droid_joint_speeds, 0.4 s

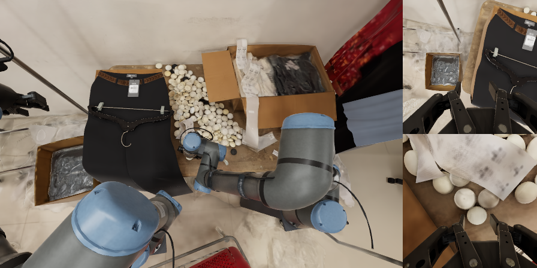R joints -24 -131 -108 -28 90 92, 360 128 32, 1 4 -100, -45 -89 -4, 53. L joints -44 -93 -90 -79 85 34, 497 640 469, 17 3 -99, 18 -98 0, 60. Camera 161 140 1032, 31 -10 -95, -14 -99 6

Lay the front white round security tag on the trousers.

[0.00, -0.02, 0.00, 0.02, 0.00, 0.00, 0.39, 0.00, 0.00, 0.00, 0.00, 0.00, 0.00, 0.32]
